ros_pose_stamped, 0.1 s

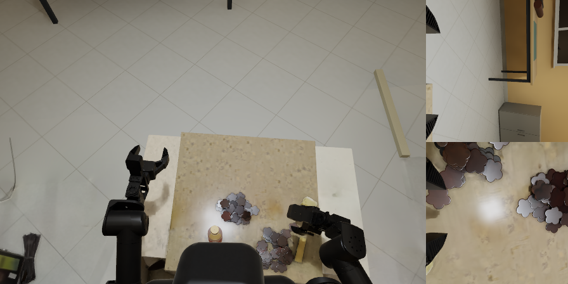R 327 -309 75, 28 27 -92, 92 -34 19, 55. L 585 231 241, 96 -15 -25, -15 -99 1, 94. Camera 35 -4 1244, 49 1 -87, -3 -100 -2
right_pose: {position: {x: 0.3270, y: -0.3095, z: 0.0747}, orientation: {x: -0.795, y: -0.573, z: -0.197, w: 0.025}}
right_gripper: {position: 0.0552}
left_pose: {position: {x: 0.5849, y: 0.2310, z: 0.2413}, orientation: {x: 0.790, y: -0.056, z: 0.609, w: 0.050}}
left_gripper: {position: 0.0944}

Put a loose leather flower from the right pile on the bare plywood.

right_pose: {position: {x: 0.3181, y: -0.3079, z: 0.0611}, orientation: {x: -0.757, y: -0.637, z: -0.144, w: 0.017}}
right_gripper: {position: 0.0475}
